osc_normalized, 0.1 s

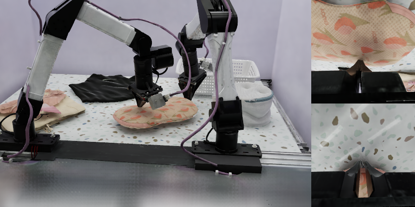R 373 -195 40, 25 -16 -96, -60 -80 -2, 14. L 216 -25 68, 17 -4 -98, -63 76 -14, 0. Camera -948 -181 547, 92 8 -37, 9 -100 1

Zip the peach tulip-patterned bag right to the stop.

[-0.014, -0.009, 0.000, 0.005, 0.000, -0.020, 0.73, 0.000, 0.000, 0.000, 0.000, 0.000, 0.000, 1.00]
